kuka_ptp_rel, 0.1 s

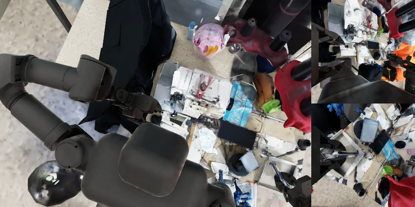R joints 65 -32 -64 -121 -14 17 75, 172 -511 39, 41 38 -83, 69 -73 0, 22. L joints 72 110 102 -154 109 59 -6, 203 46 207, 1 -62 -78, -100 -1 0, 55. Camera 57 -9 1228, 19 7 -98, 35 -94 0

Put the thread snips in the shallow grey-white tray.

R: PTP_REL {A1 -0.21, A2 -0.09, A3 0.62, A4 0.36, A5 0.27, A6 -0.31, A7 -0.38}
R: GRIP(7.4)
